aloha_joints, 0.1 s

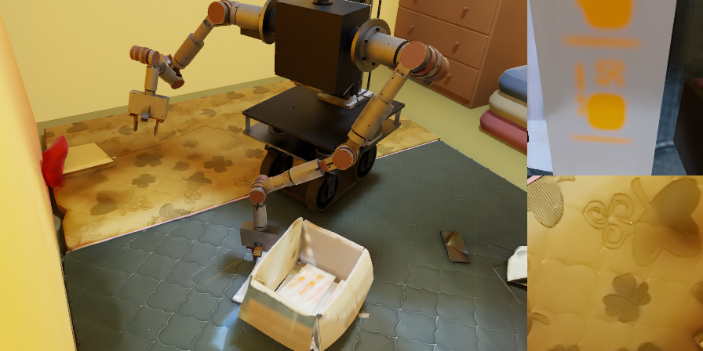R joints -78 52 103 -120 40 116 -19, 460 -452 359, 30 -1 -96, 61 -77 20, 72. L joints -118 -102 148 -35 -20 64 -81, 430 145 26, -2 7 -100, 36 -93 -7, 54. Camera 1320 938 1210, -62 -55 -56, -66 75 0
[-2.067, -1.785, 2.579, -0.606, -0.356, 1.124, -1.407, 0.75, -1.367, 0.912, 1.792, -2.093, 0.700, 2.019, -0.337, 1.00]

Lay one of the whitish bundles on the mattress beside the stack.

[-2.067, -1.784, 2.579, -0.607, -0.356, 1.124, -1.407, 0.83, -1.367, 0.912, 1.792, -2.093, 0.700, 2.019, -0.337, 0.99]
